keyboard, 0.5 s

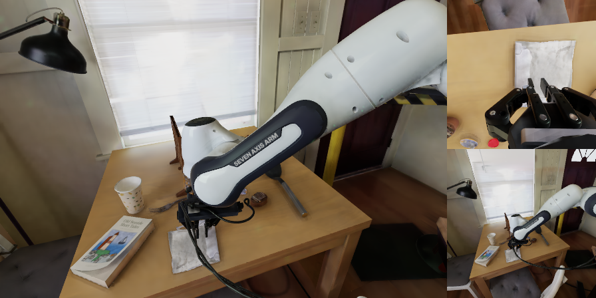R -93 498 424, -9 100 -3, -97 -9 -21, 21. Camera 536, -3 47 88, 100 6 0

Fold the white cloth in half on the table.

> a45 f9 s10 e1 j2 z15
